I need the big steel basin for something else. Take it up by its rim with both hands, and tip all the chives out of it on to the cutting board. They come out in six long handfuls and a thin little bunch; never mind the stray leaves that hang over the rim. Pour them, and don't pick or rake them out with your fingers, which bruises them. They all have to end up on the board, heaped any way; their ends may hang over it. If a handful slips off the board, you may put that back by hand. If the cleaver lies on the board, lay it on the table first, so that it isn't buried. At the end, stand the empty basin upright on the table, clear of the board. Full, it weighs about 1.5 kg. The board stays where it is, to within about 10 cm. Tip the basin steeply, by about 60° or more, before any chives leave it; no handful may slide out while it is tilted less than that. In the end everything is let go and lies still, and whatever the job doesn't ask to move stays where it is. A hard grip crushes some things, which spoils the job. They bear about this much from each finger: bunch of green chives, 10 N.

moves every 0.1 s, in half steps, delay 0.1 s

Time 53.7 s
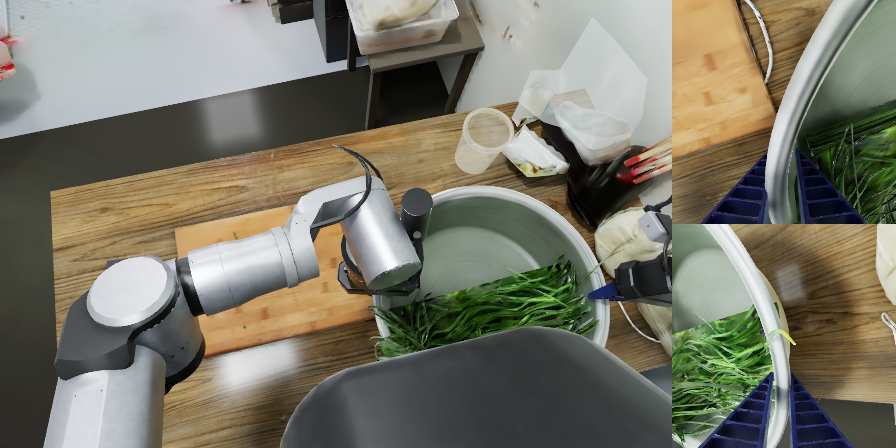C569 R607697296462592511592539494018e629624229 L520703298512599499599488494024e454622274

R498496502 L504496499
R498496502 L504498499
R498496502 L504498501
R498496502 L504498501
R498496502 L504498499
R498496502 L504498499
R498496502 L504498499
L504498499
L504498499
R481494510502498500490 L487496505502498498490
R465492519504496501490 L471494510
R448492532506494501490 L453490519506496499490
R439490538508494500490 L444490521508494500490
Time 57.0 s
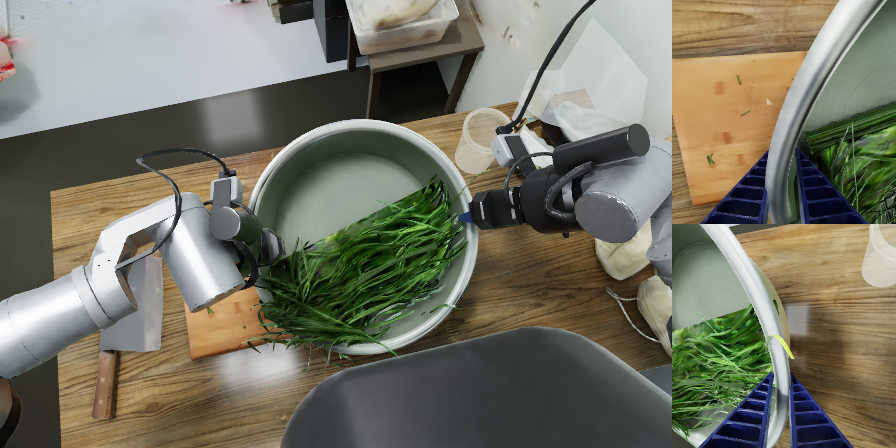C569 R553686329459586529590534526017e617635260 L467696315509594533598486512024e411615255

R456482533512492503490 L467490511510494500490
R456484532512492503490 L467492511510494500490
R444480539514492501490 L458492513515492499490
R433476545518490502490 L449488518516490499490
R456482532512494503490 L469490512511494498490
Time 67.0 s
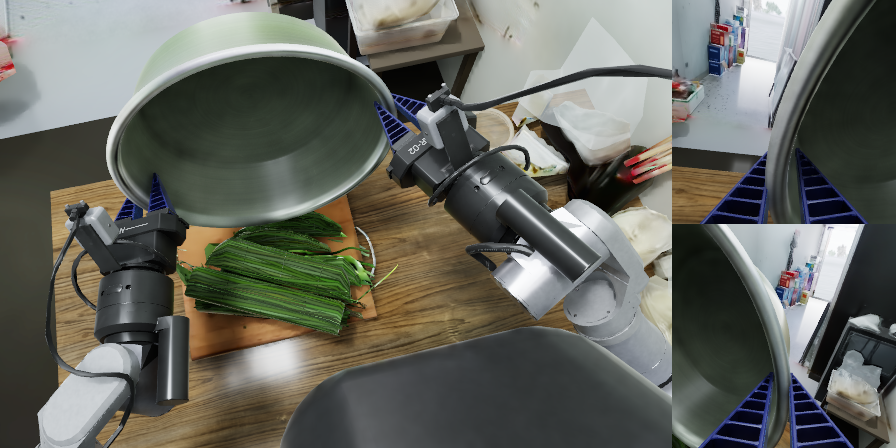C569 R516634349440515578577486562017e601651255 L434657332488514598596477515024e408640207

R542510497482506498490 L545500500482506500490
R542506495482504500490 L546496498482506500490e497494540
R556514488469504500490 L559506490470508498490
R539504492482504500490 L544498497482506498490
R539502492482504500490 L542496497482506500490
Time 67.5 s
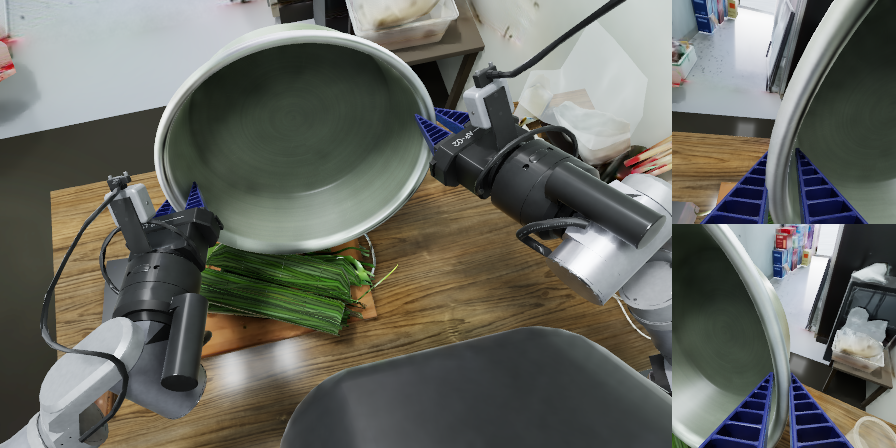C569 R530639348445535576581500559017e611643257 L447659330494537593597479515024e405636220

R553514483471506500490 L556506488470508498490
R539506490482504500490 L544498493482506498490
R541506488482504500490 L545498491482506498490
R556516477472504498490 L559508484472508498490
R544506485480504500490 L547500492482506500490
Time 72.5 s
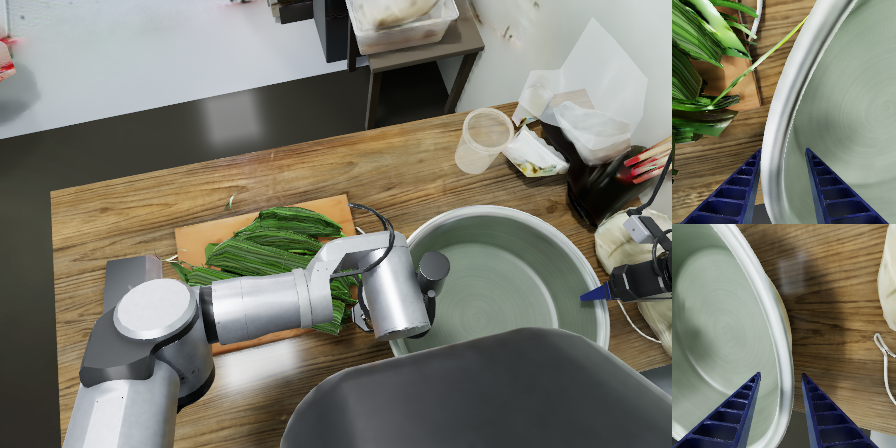C569 R611708298460592505592539508045e628626236 L526714286513599502599487508045e456631270

L494508499
L494508499
L496504499
L498502500
hold
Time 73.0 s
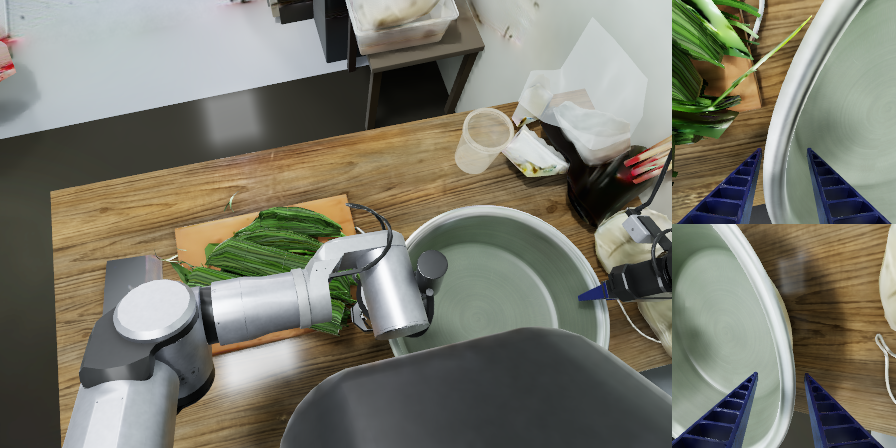C569 R611708298460592505592539508048e629626236 L526715286513599501599487509047e456630270

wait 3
R506486499 L496482499
R513472499 L494462499
R523452497 L496434501
R526440495 L494418501
R525434497 L495408503
R519432498 L495408503
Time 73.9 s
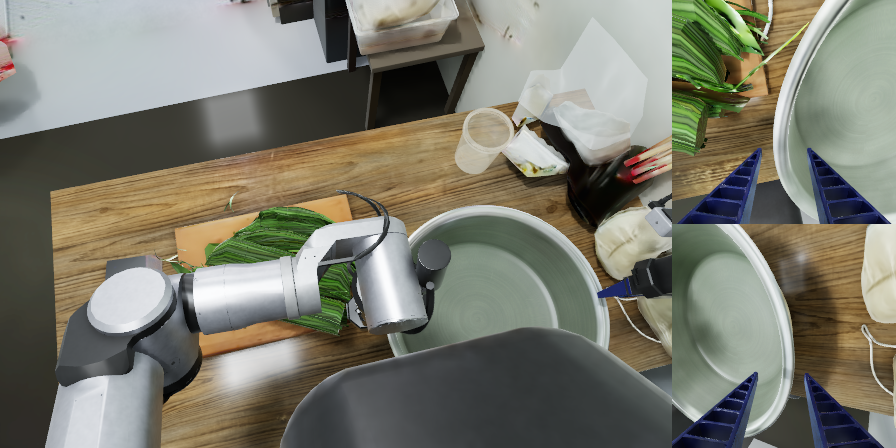C569 R615697297460592505591540508048e631621236 L524701286513599500599488509047e453625272

R513444499 L497424503
R506456501 L500442502
R502478498e508472500 L502468500
R500492500e506478499 L502488502e501484506
R501502496 Le499490504
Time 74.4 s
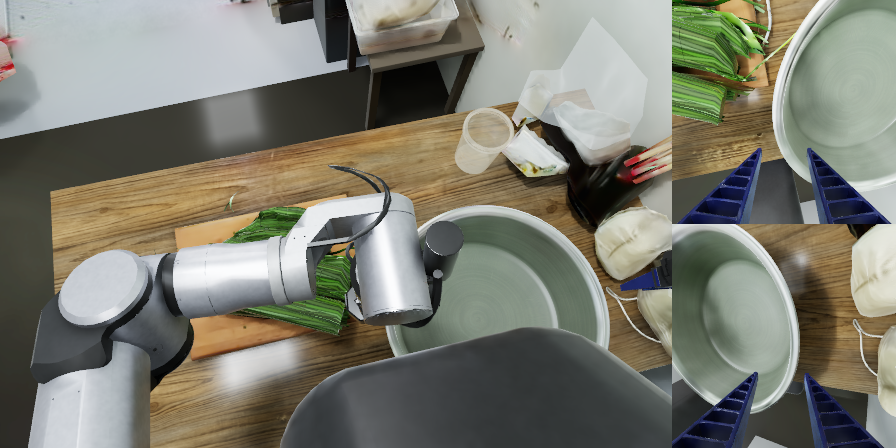C569 R617686297460592506592539508048e633615235 L523686286513599501599487509047e451618275

hold
hold
hold
hold
hold
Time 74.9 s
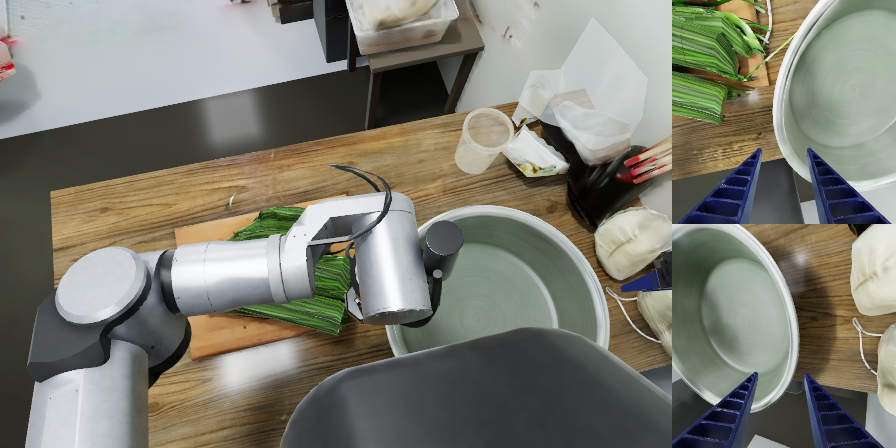C569 R617686297460592505592539508048e634614235 L523686286513599501599487509047e451617275

hold
hold
hold
hold
hold
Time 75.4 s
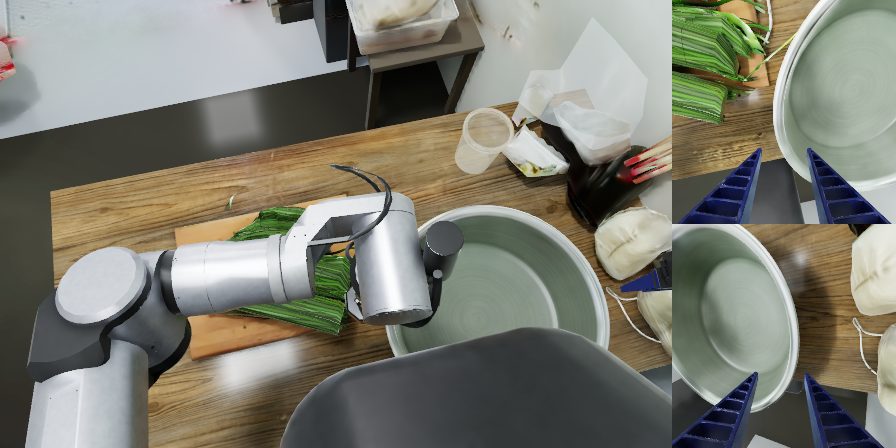C569 R617686297460592505592539508048e634614235 L523686286513599501599487509047e451617275

hold
hold
hold
hold
hold
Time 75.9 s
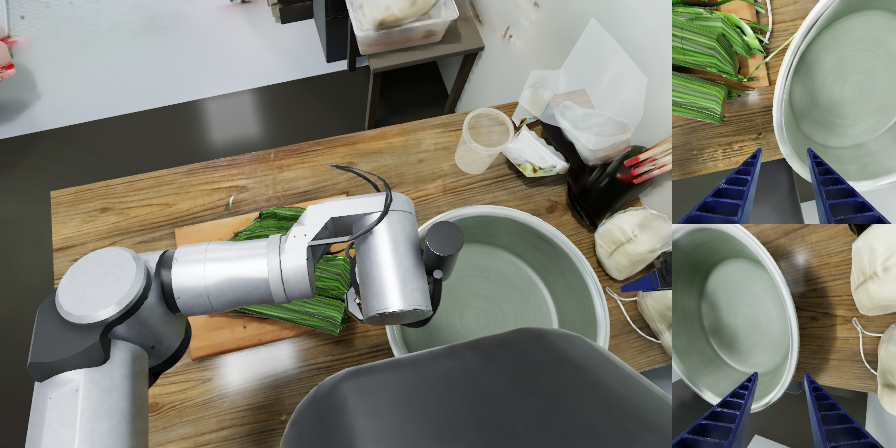C569 R617686297460592505592539508048e634614235 L523686286513599501599487509047e451617275

done
